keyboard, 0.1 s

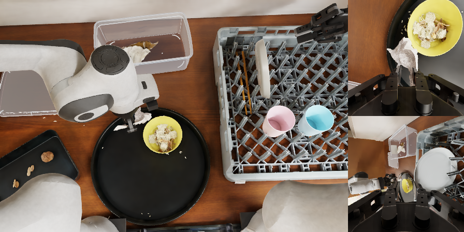R 336 617 469, -85 52 -3, 52 85 2, 31. L -131 792 302, -4 100 1, 32 2 -95, 22. Camera 889, 0 93 37, 100 0 0

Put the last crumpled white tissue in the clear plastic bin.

R> w1 L> a1 r11 w1 x22
